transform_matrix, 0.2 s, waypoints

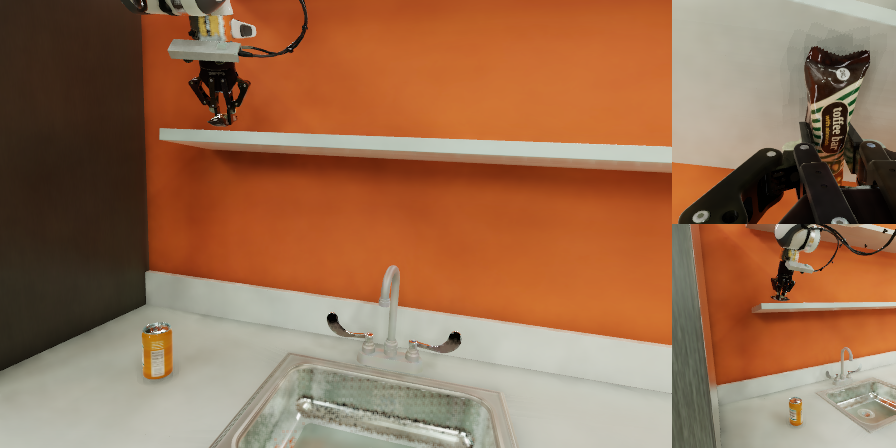R 731 140 547, 41 10 -90, -24 97 0, 25. Camera -87 -352 453, 96 25 -16, 26 -97 5
matrix: -0.878 -0.239 0.415 0.731 -0.217 0.971 0.100 0.140 -0.427 -0.002 -0.904 0.547; gripper: 0.025

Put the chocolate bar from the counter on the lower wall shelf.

matrix: -0.871 -0.238 0.429 0.731 -0.215 0.971 0.102 0.140 -0.441 -0.003 -0.897 0.539; gripper: 0.000
